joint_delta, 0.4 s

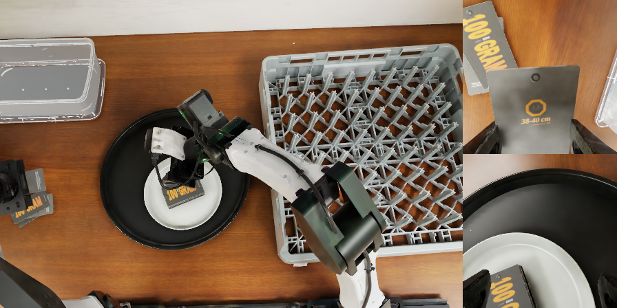R joints 40 119 85 -25 -33 -38, 323 142 103, -2 71 -70, 100 -3 -5, 78. L joints 40 87 60 -39 7 -64, 285 453 117, 38 15 -91, 90 17 40, 48. Camera 23 -7 900, 37 1 -93, -3 -100 -2

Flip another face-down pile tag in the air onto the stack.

R463443390741359916500 L462311362627652412498
